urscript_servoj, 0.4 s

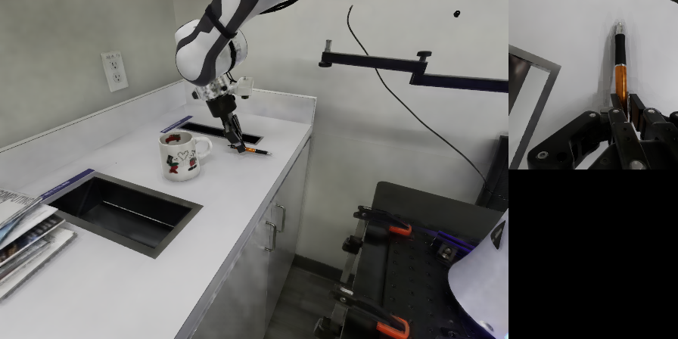R joints -23 51 4 -82 -18 115 -36, 579 -265 29, -37 -12 -92, -41 91 5, 15. Camera 229 361 410, 37 -76 -54, -90 -44 1
servoj([-0.3954, 0.8983, 0.0616, -1.4336, -0.3144, 2.0028, -0.6250])
rq_move(210)

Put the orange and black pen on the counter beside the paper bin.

servoj([-0.3688, 0.9336, 0.0375, -1.3929, -0.3403, 2.0006, -0.5758])
rq_move(255)
